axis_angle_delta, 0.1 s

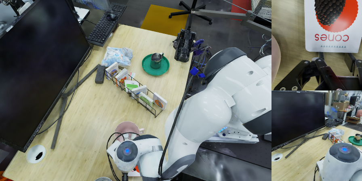R 413 377 11, 6 3 -100, -32 95 1, 44. Camera 319 494 972, 17 -49 -85, -95 -32 0

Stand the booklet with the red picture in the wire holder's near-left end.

position: -1.6 -1.4 0.5; rotation: -0.89 0.00 0.45 0.7; gripper: 4.4
